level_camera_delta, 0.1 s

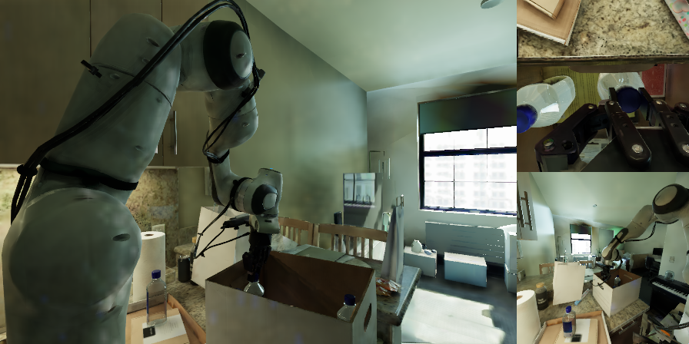R -18 331 820, -17 98 10, 54 0 84, 30. Camera 547, 0 0 100, 100 1 0

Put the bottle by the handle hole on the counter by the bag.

R501498500500500500470
